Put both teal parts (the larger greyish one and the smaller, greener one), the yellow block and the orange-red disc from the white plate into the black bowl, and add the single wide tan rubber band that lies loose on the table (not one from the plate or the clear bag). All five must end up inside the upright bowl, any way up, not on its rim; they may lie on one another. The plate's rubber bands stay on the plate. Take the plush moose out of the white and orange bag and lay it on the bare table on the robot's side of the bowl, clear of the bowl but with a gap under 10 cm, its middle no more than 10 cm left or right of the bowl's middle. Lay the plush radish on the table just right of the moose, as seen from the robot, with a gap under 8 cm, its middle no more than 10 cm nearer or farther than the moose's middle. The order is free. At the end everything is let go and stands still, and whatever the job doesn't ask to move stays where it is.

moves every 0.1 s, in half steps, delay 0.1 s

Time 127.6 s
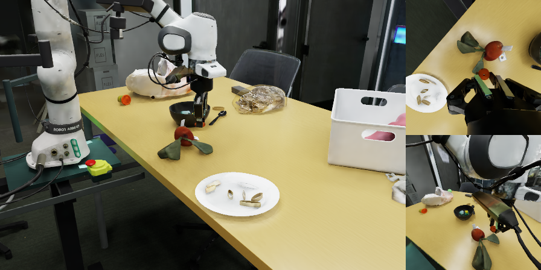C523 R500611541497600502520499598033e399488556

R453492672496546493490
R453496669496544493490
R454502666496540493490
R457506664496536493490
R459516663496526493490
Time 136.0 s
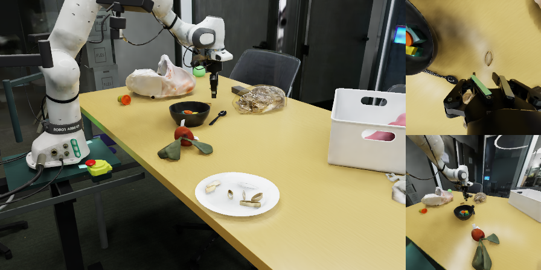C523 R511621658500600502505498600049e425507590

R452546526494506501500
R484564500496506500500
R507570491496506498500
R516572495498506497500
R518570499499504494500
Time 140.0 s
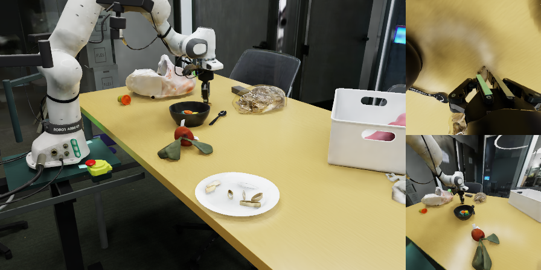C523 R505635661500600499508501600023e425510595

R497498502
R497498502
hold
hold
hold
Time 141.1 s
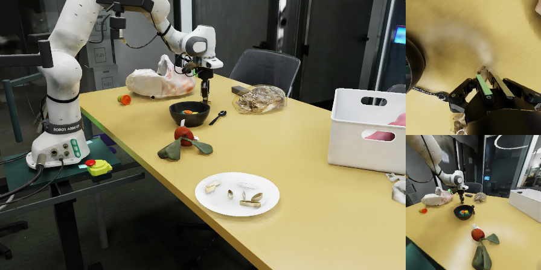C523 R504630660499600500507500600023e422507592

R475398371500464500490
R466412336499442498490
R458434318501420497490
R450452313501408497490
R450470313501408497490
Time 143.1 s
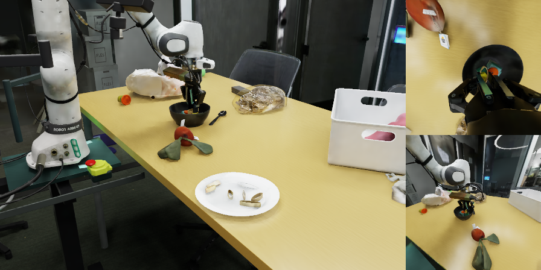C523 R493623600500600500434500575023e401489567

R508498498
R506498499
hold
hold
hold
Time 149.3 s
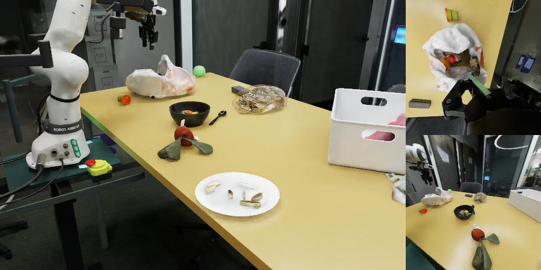C523 R429582726491599508432488573057e404504605

R499634475502494499500
R499636482
R500630488
R503614494505498497500
R507600496504498495500
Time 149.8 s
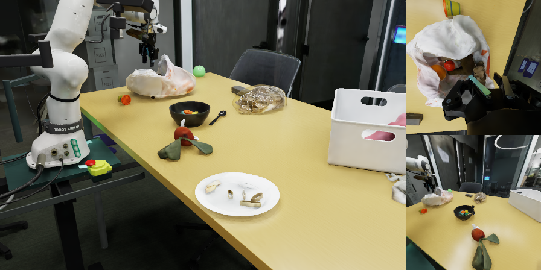C523 R428605723489599507431488572057e406506607

R510566497504498495500
R510536497504498495500
R511514498506498494500
R511502498505500492500
R510500497505500492500
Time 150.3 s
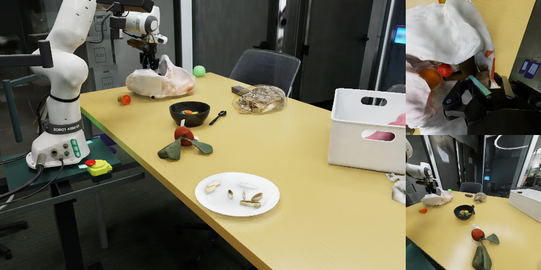C523 R428613723488599507431487571057e408509609

R509502495503500494500
R506502494503500494500
R502500492
R500496493
R497494495
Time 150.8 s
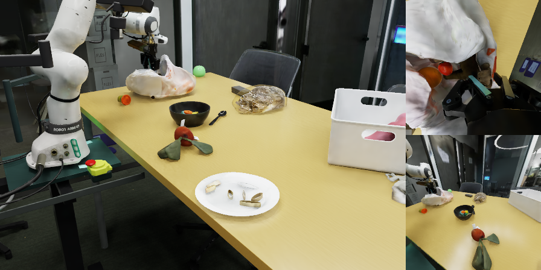C523 R429614723491599509431488571057e407508608

R498496497
hold
hold
R501504502
R500504504
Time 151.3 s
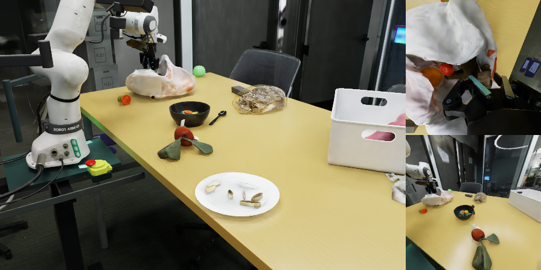C523 R429613722492599508430488571057e406507608

R500502504
R499502505
R499502505
R499502505
R499502505
R499502505
R500502504
R500502504
R500502504
R500500504
R500500504
R500498504
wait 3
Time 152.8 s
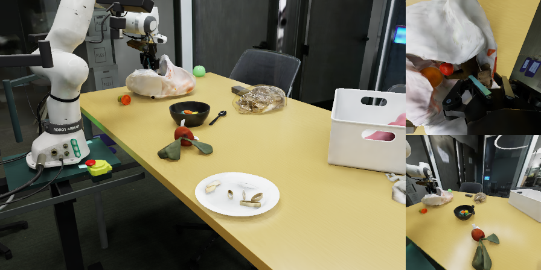C523 R429613723492599509430488571057e406507608

hold
hold
hold
R499500498499500503460
R499500498498500501460
R499500498498500501460
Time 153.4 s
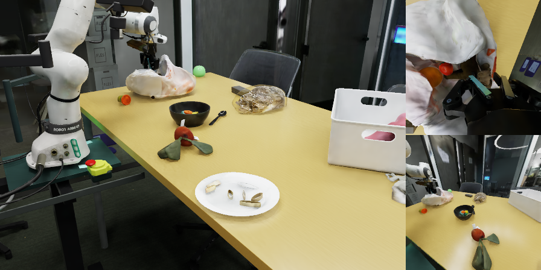C523 R429613723492599509431488571046e406508608

R498500497498500501460
R500500496498500501462
R500502496498500501465
R500502496498500501466
R500502496498500501467
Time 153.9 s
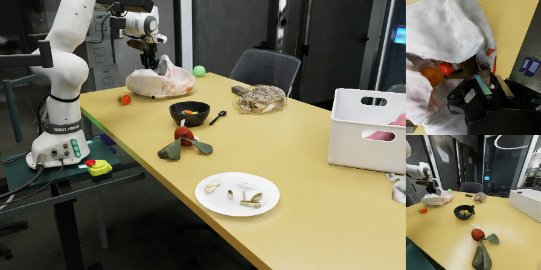C523 R429613723492599509431488571032e406508608

R498500497498500501467
hold
hold
hold
hold
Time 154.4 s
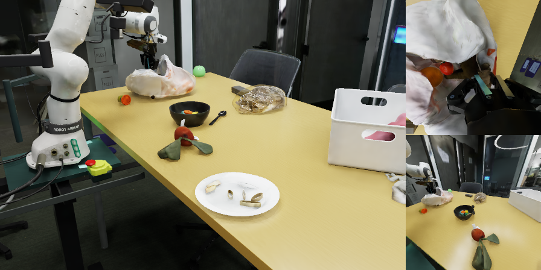C523 R429613723492599508431488571032e406507608

hold
R500468500
R500434500
R500396500
R500368500
R500352496
R500348493
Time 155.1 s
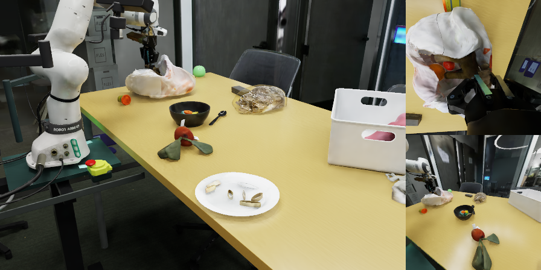C523 R429599724491599507431489571032e405505606

R500350493
R500356493
R500360496
R501362497
R500362500
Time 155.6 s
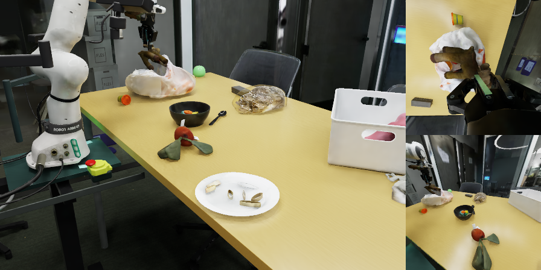C523 R429573722492599507431489571032e402502602

R499362503
R505380474
R512398442
R524446391
R536482349
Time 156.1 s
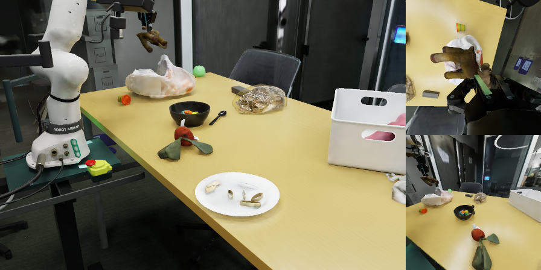C523 R431552718491599508431488572032e399498597

R544518314502502499490
R547540296503510494490
R545554293502536487490
R538562292501562481490
R531566296496586477490
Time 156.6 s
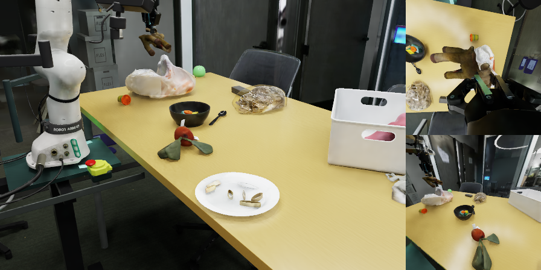C523 R441557687492600504442492581032e390489579

R528566303495604475490
R529564313489612474490
R534562322487616473490
R537562334484618477490
R537560346482618478490
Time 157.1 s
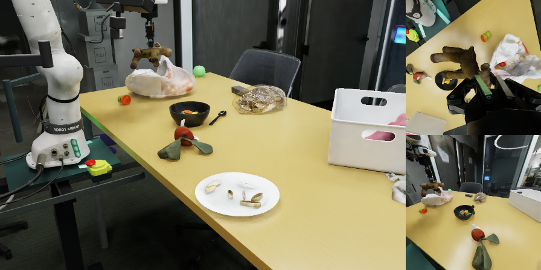C523 R445568654501600494507506600032e376485563

R539560354478618483490
R537560358477618488490
R535560354475618494490
R535560354476616498490
R533564351476616503490
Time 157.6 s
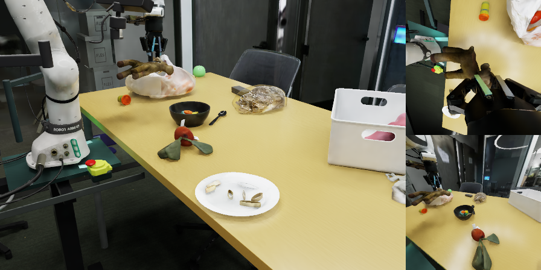C523 R451580629493598479574519565032e373485562

R535570350479616508490
R534582345484614512490
R534590345488610514490
R531600347494590513490
R529606353496570509490
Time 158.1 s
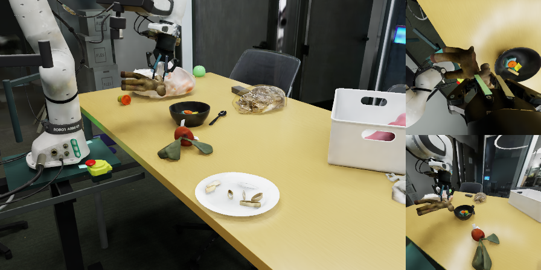C523 R458594598470593479595531499032e379485563

R531616368500544504490
R530624378502522499490
R525618409501508495490
R518610436501500495490
R510590466501496495490
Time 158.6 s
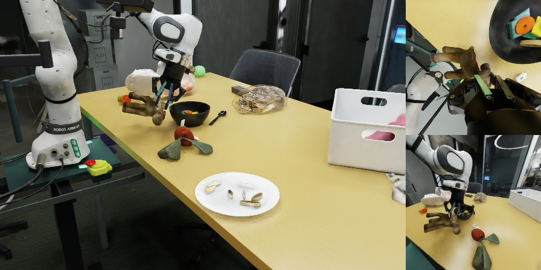C523 R463615577462591485591534478032e390486563

R509574483501494495490
R510546489502492492490
R510526489502492492490
R508510490502494492490
R507504489502494492490
